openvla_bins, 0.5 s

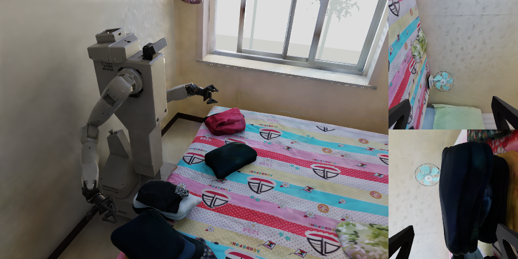R -404 441 1487, 75 50 -43, -15 76 63, 89. L 158 -232 2058, 82 31 -48, -1 -83 -56, 84. Camera 1375, 0 -83 -56

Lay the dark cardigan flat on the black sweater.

127 137 135 129 132 124 252 128 128 128 128 128 128 239
